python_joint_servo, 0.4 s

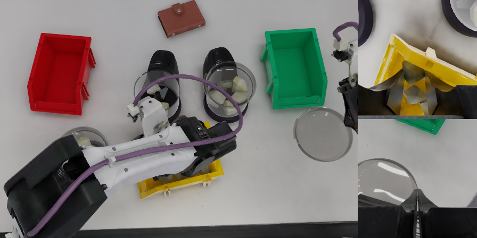R joints -5 75 66 -60 -12 -28, 266 -311 167, 39 16 -91, 41 -91 1, 3. L joints -59 116 78 -62 -36 -97, 230 65 29, 41 45 -79, 60 -79 -14, 32. Camera -1 13 868, 36 0 -93, -1 -100 0
right.servo_j([-0.092, 1.308, 1.160, -1.045, -0.201, -0.482])
right.gripper.move(0.003)
left.servo_j([-1.036, 2.032, 1.365, -1.088, -0.621, -1.699])
left.gripper.move(0.032)

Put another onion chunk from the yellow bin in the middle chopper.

right.gripper.move(0.000)
left.servo_j([-1.072, 1.926, 1.369, -1.100, -0.621, -1.703])
left.gripper.move(0.027)
